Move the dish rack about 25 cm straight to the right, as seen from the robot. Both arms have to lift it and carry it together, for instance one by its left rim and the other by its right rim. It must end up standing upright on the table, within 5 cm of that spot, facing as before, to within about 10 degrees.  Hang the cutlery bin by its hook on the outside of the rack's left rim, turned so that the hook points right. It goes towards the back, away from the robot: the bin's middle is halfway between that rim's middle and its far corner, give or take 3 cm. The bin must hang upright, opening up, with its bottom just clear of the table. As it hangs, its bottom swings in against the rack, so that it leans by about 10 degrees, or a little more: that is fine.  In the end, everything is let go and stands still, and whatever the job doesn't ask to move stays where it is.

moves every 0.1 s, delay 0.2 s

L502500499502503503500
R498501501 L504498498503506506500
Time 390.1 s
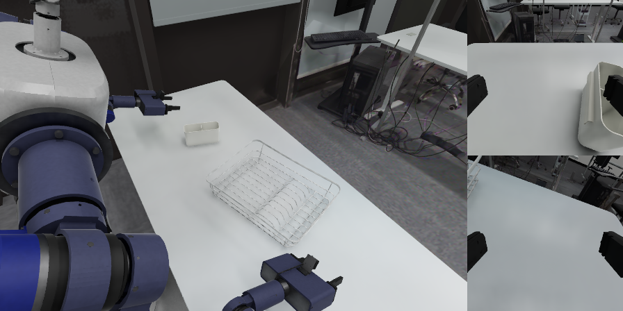C543 R558679329580538547559470425082e437660234 L435667508581533549552501414083e303652424

R498501501 L508497495507514512500
L511497493510520516500
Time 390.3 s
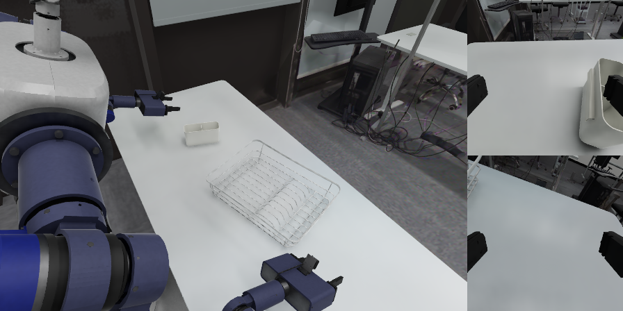C543 R558679329580538547559470425082e437660234 L435668507581535547549504413083e301652429

L515497492515527519500
L517498490518532520500
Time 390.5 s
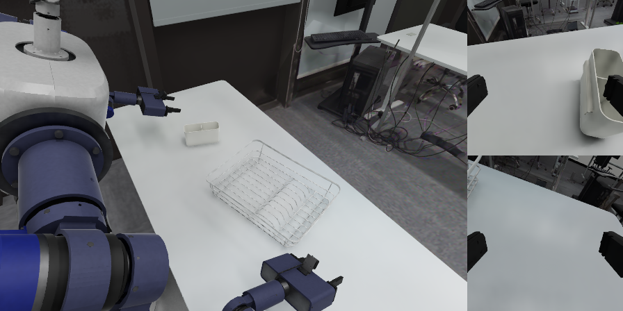C543 R558679329580538547559470425082e437660234 L437669506582541540538513408083e298652444

L517498490521534519500
L517498491522535517500
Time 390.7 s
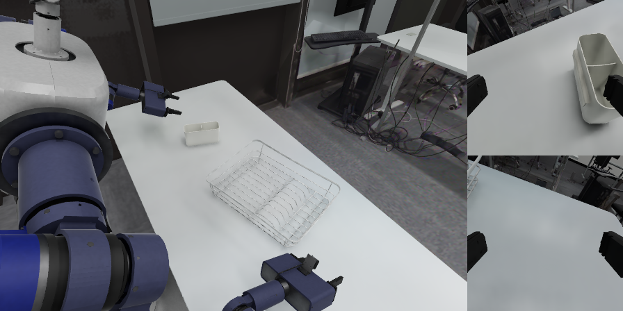C543 R558679329580538547559470425082e437660234 L440669504583550527515527405083e296647469

L516499492522535516500
L516499494523534514500
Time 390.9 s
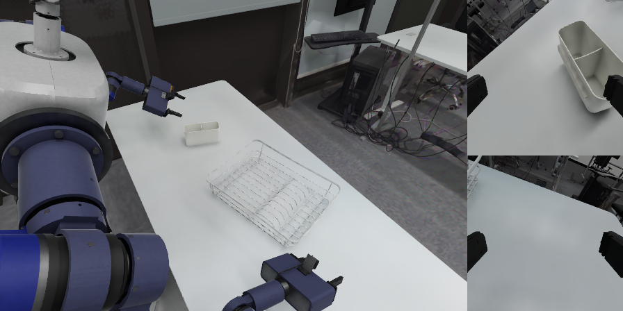C543 R558679329580538547559470425082e437660234 L444669501581558514486542410083e299638495

L516499494523534512500
L517498493522534512500
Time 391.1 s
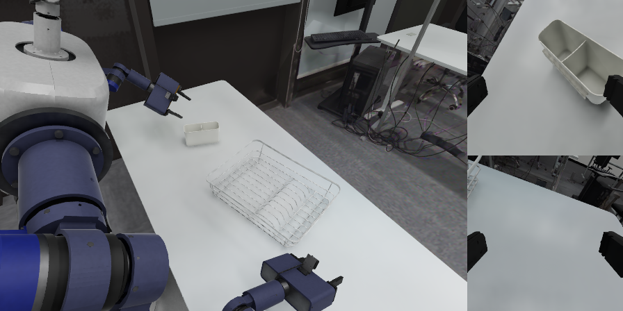C543 R558679329580538547559470425082e437660234 L448669498576565503458552426083e307627514

L517499493521535512500
L517499492521535511500
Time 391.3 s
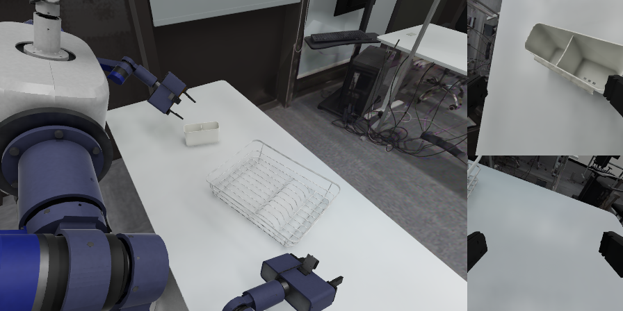C543 R558679329580538547559470425082e437660234 L451670497569573496435558450083e317622524

L516500491520535512500
L516502490519536513500
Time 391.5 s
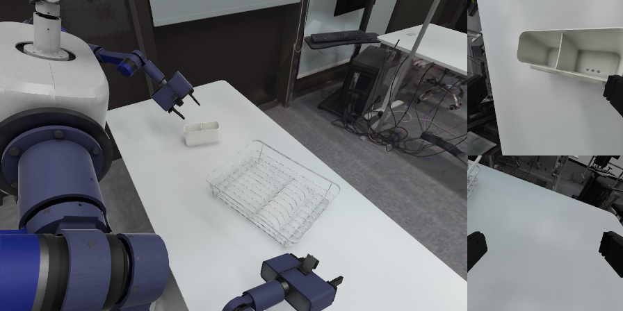C543 R558679329580538547559470425082e437660234 L455671495557581491418556487083e331620530

L516502491518536513500
L514503491518536514500
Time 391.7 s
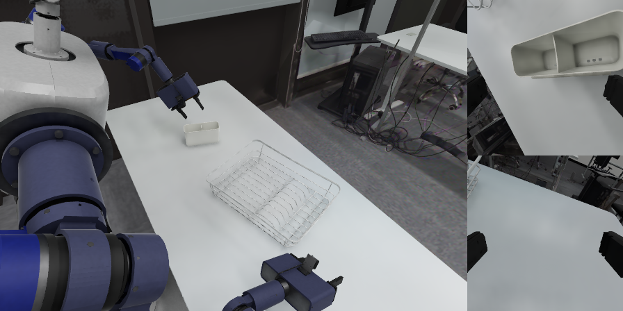C543 R558679329580538547559470425082e437660234 L457672494549587489414550511083e341620532

L514503491516536516500
L514503491515536517500
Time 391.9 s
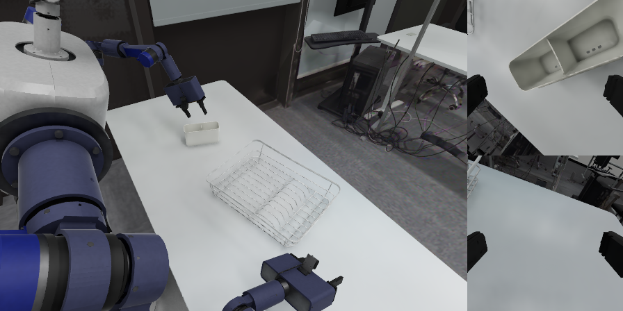C543 R558679329580538547559470425082e437660234 L460673492536593490416537540083e355620534

L513504491513536518500
L512505492512536520500
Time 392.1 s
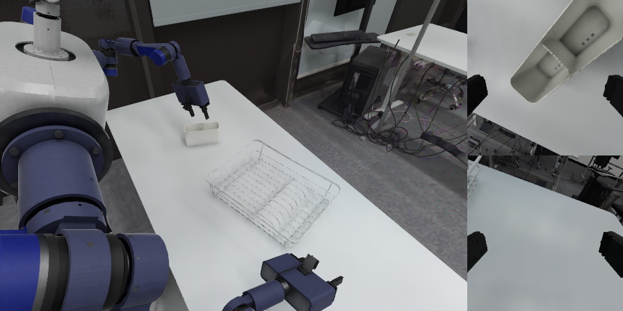C543 R558679329580538547559470425082e437660234 L463675491522597493427521566083e370618533

L511504493509530519500
L509503493507525517500
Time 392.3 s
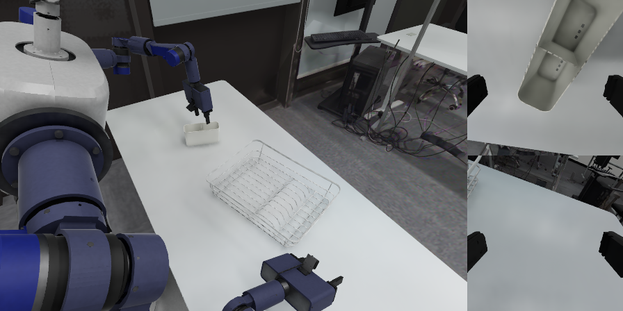C543 R558679329580538547559470425082e437660234 L466676489506600499447504585083e385615531

L505502495504518512500
L503501496502511508500
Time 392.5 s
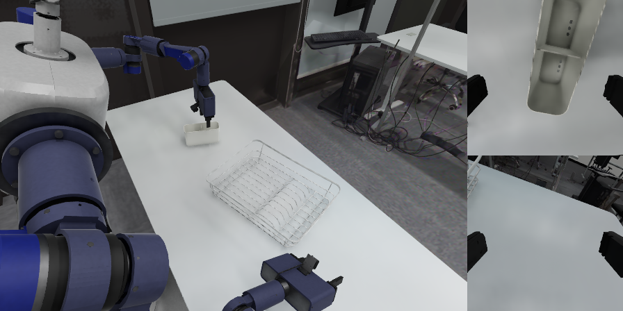C543 R558679329580538547559470425082e437660234 L468677488493600505466493594083e397612526

L500501499501504504500
hold
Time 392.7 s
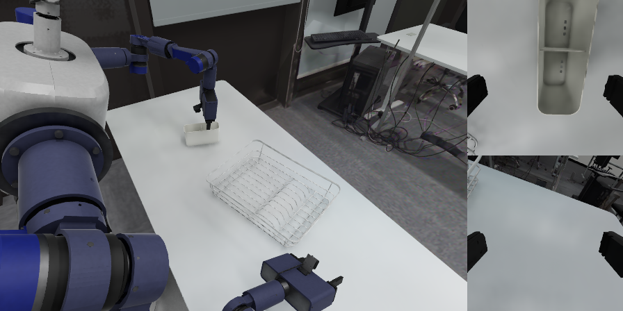C543 R558679329580538547559470425082e437660234 L469677487486599509479488597083e404611523

hold
hold
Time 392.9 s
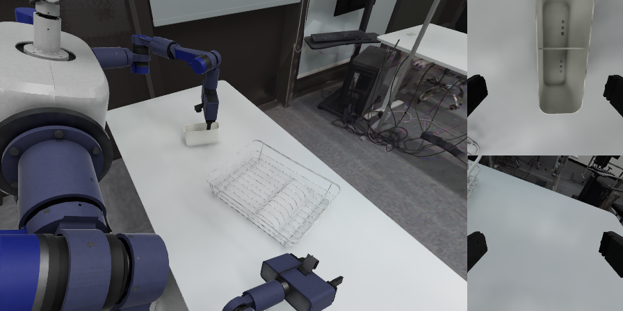C543 R558679329580538547559470425082e437660234 L470677486484598509481488597083e406610522

hold
hold
hold
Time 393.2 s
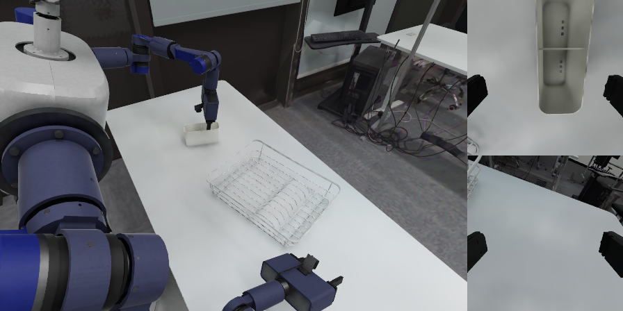C543 R558679329580538547559470425082e437660234 L470677486484598509481488597083e406610522

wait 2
L499505505
L498511508
L497518511500500500494
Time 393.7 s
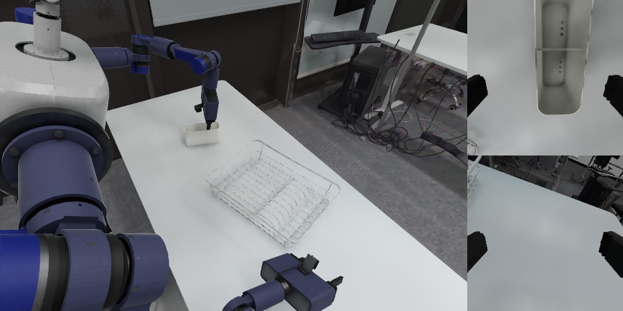C543 R558679329580538547559470425082e437660234 L470678487484598510481487597083e405610522

L496522512500500500494
L496521508500500500489
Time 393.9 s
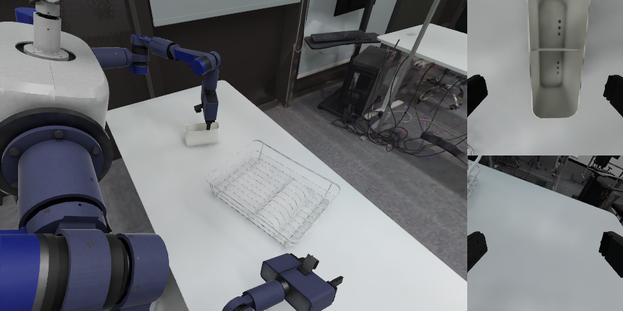C543 R558679329580538547559470425082e437660234 L469680489484598510481487597081e404611523

L496520504500500500491
L497515502500500500492
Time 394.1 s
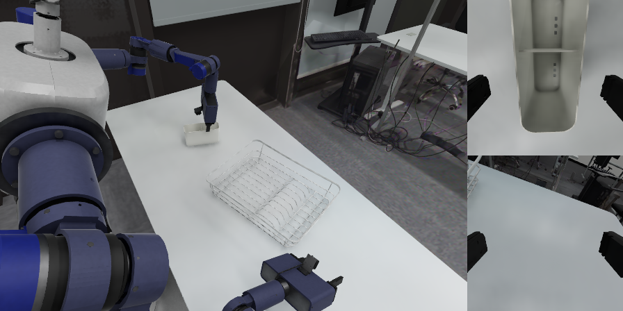C543 R558679329580538547559470425082e437660234 L468684491484598510481487597076e402613523

L498511501500500500494
L499506500500500500489
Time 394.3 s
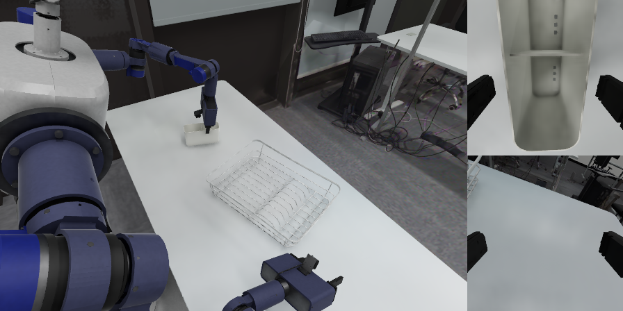C543 R558679329580538547559470425082e437660234 L468688492484598510481487597070e401615523

L499502500500500500489
L500500500500500500489
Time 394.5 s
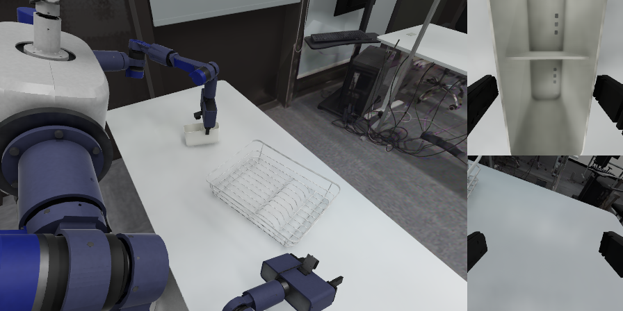C543 R558679329580538547559470425082e437660234 L467690492484598510481487597063e401616523

L500500500500500500489
L500500500500500500489
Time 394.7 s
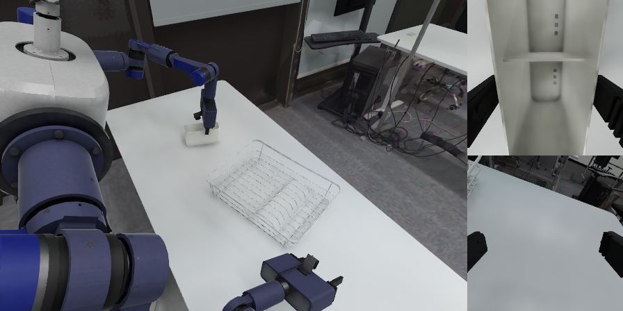C543 R558679329580538547559470425082e437660234 L467690492484598510481487597058e401616523

L500500500500500500489
L500500500500500500494
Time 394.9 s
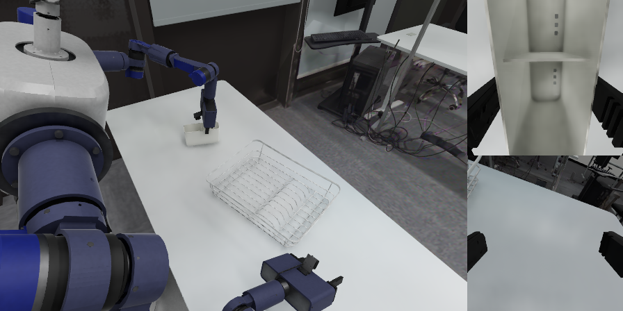C543 R558679329580538547559470425082e437660234 L467690492484598510481487597053e401616523

L500500500500500500494
L500490500500500500494
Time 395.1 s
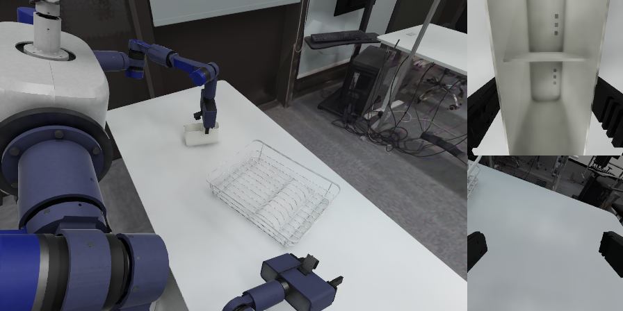C543 R558679329580538547559470425082e437660234 L467690492484598510481487597053e401616523

L500481500500500500504
L500478500
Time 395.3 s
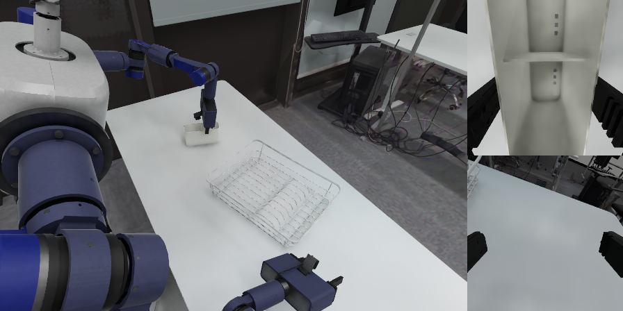C543 R558679329580538547559470425082e437660234 L467690492484598510481487597053e401616523

L501477501
L501487500
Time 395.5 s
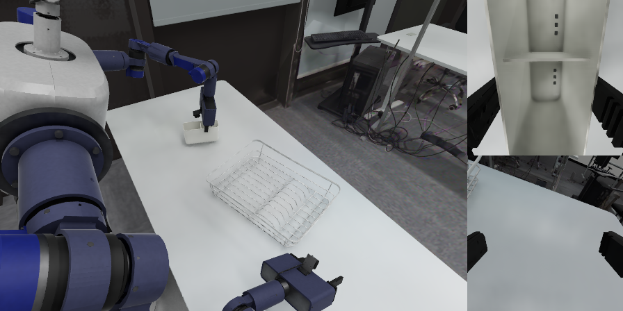C543 R558679329580538547559470425082e437660234 L467685492484598510481487597053e401614523

L500496500
hold
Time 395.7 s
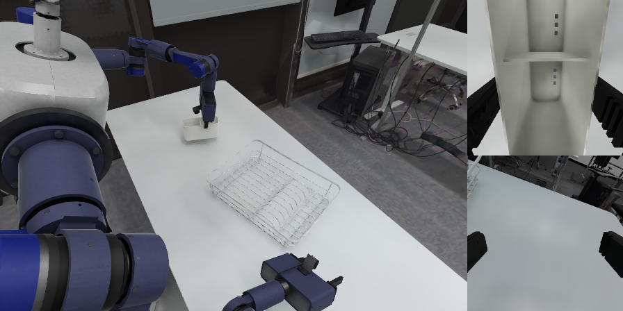C543 R558679329580538547559470425082e437660234 L467682492484598510481487597053e401613524

hold
hold
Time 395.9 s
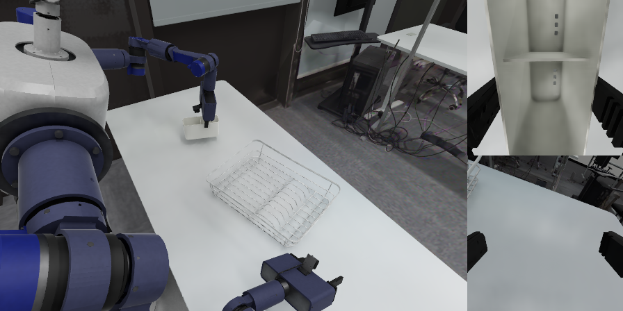C543 R558679329580538547559470425082e437660234 L467682492484598510481487597053e401613524

L501500499501495499500
L502500498501490498500
L504500495502480496500
L505500492504471494500
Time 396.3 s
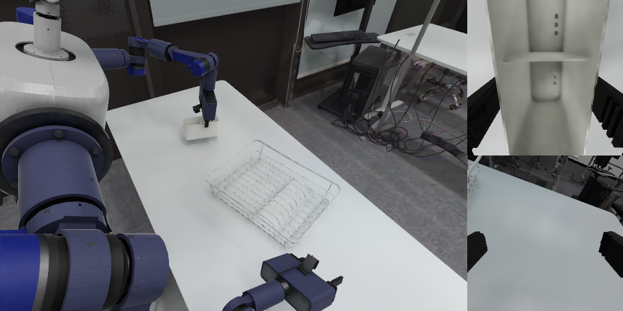C543 R558679329580538547559470425082e437660234 L467681492485598510475487596053e401613524

L507500490504463493500
L508500489504458492500
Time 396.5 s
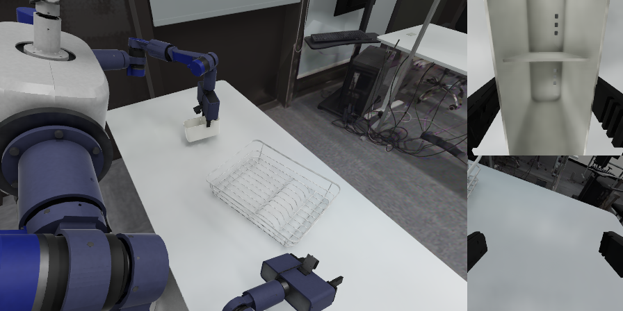C543 R558679329580538547559470425082e437660234 L468681491486599509457486589053e401615523

L507501488503457492500
L507501488503457492500
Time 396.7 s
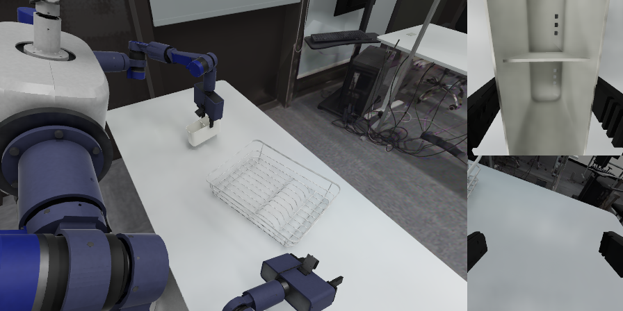C543 R558679329580538547559470425082e437660234 L470681489489599509431486571053e401617522

L508500488502457492500
L508500488501457492500
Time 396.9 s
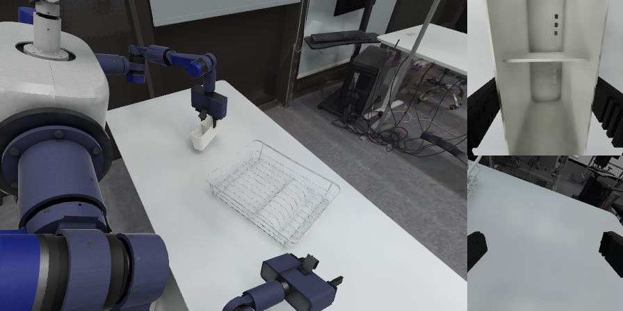C543 R558679329580538547559470425082e437660234 L472681486493599509407491536053e401622519

L508501488500456492500
L507501488500456492500
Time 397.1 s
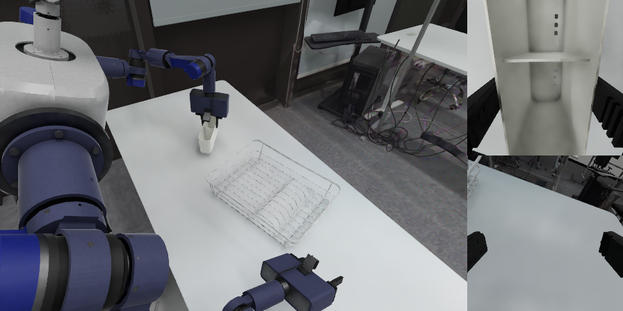C543 R558679329580538547559470425082e437660234 L474681485496600508401495512053e401624518

L507500488499457493500
L508500488498457493500
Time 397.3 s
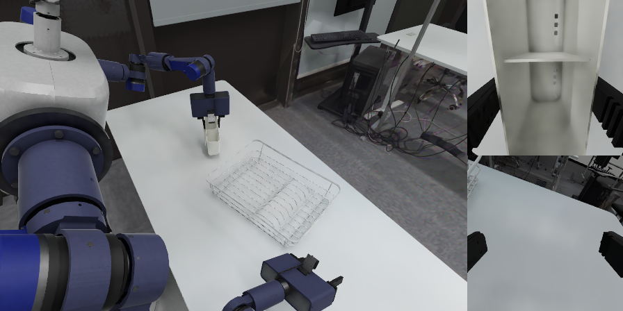C543 R558679329580538547559470425082e437660234 L475681482500600508403501478053e400628515

L508501488497456493500
L507501487496456493500
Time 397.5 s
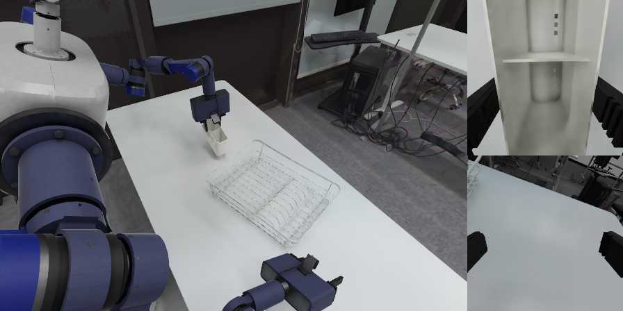C543 R558679329580538547559470425082e437660234 L477681480503600507416506447053e400632512

L508501487496457493500
L508500487496457493500
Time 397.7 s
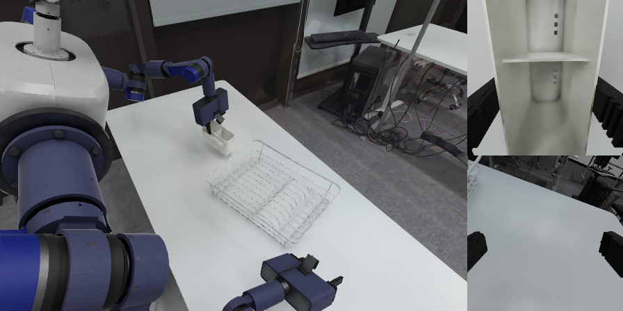C543 R558679329580538547559470425082e437660234 L479681477506600506439509421053e400636508

L509500487494457493500
L510500486493457493500
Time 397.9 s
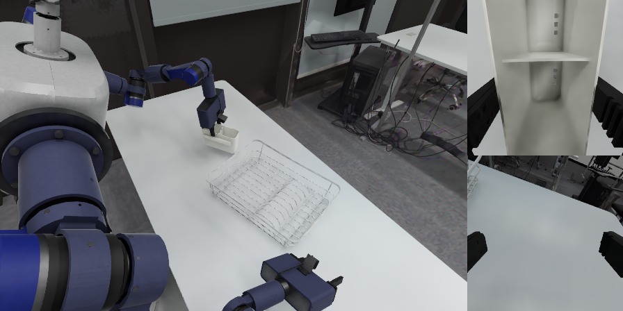C543 R558679329580538547559470425082e437660234 L481681475509599506469509405053e400641503

L510500485493456493500
L510501484493457494500
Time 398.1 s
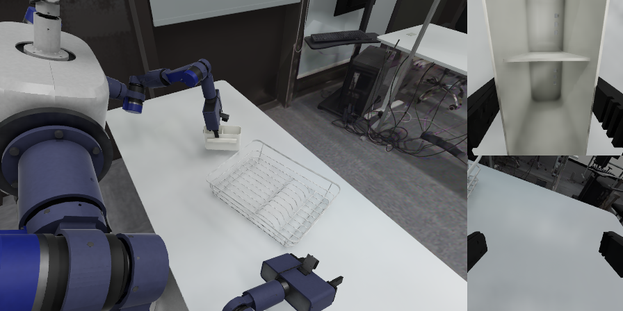C543 R558679329580538547559470425082e437660234 L483681472513599505502505400053e400645498

L510501486492462495500
L509500487493468495500
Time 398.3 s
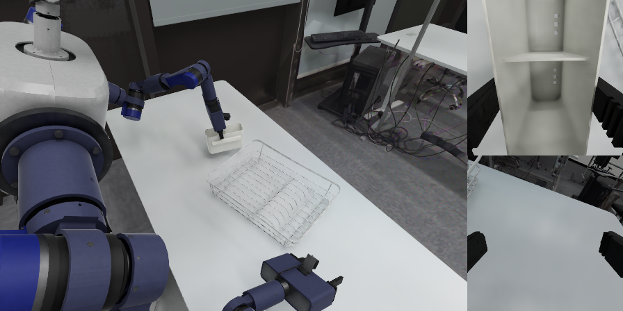C543 R558679329580538547559470425082e437660234 L485680469517598505536499407053e400649492

L506500491495478496500
L503500494497486498500
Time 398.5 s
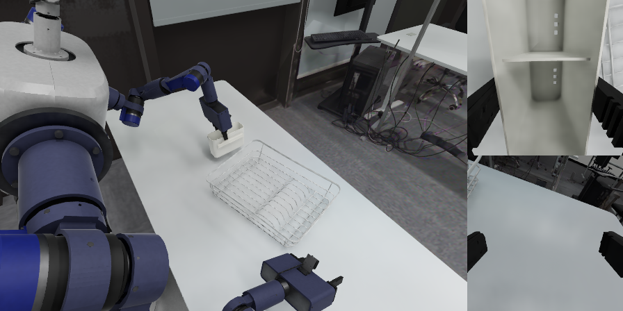C543 R558679329580538547559470425082e437660234 L487680467519598505560492420053e401652486

L501500498498493499500
hold
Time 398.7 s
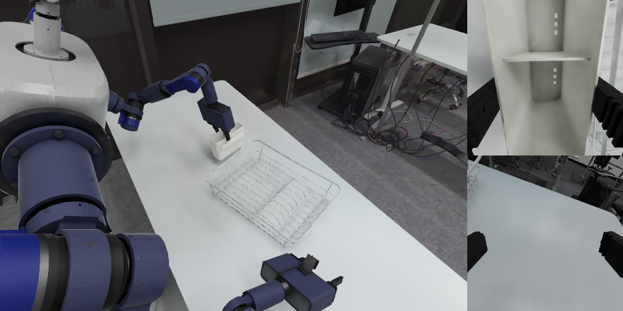C543 R558679329580538547559470425082e437660234 L488680465521598504570488430053e401653482

hold
hold
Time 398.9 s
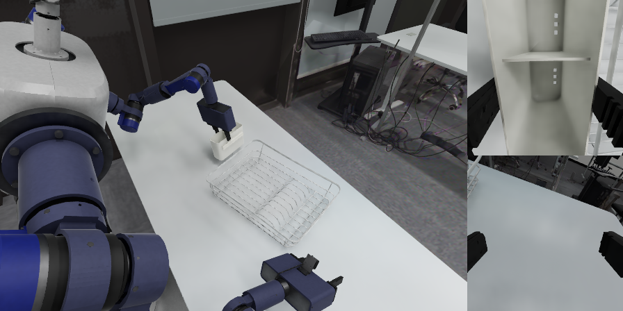C543 R558679329580538547559470425082e437660234 L488680465521598504573487433053e401654481

hold
L505500497
L508501495
L514501491
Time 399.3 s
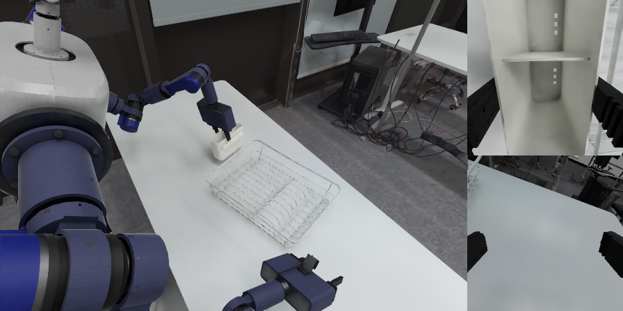C543 R558679329580538547559470425082e437660234 L488681465521598504573487433053e401654481

L518500489500501500500
L517500488
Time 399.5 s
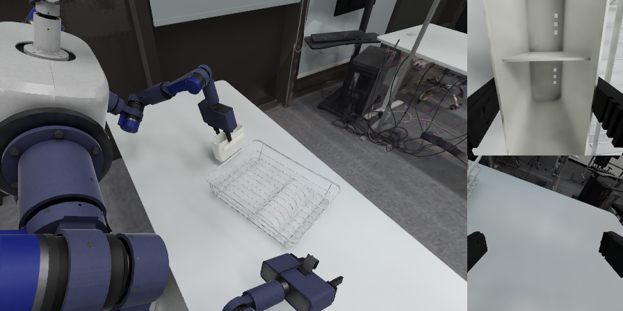C543 R558679329580538547559470425082e437660234 L490681463521598504573487433053e402654480

L515500490
L512502492
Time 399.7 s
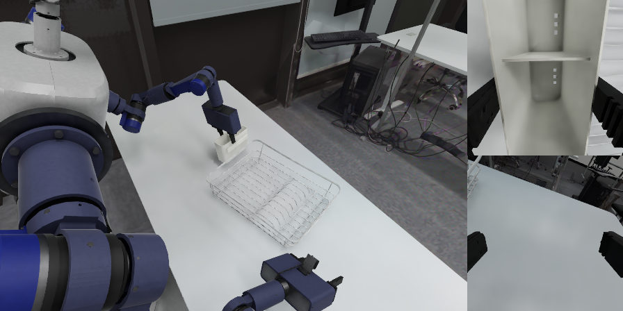C543 R558679329580538547559470425082e437660234 L494681461521598503573487433053e405652478

L509502493
L504505495
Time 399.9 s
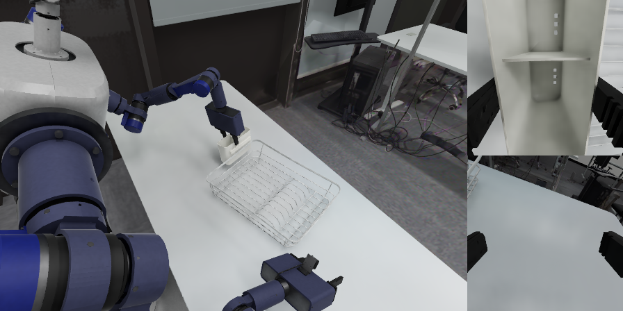C543 R558679329580538547559470425082e437660234 L497682459521598503573487432053e407651477

L502508498
L501509499
